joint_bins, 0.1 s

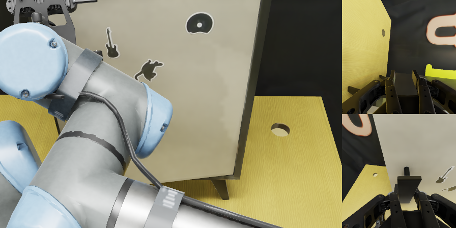R joints -15 -102 -70 -72 46 53, 474 224 526, 76 13 -64, 17 -99 0, 32. L joints -66 -115 -155 79 82 -91, 487 353 215, 94 28 -20, 18 9 98, 40. Camera -110 38 1013, 70 1 -72, 2 -100 0

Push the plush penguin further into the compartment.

126 123 134 123 126 132 0 128 128 128 128 128 128 116
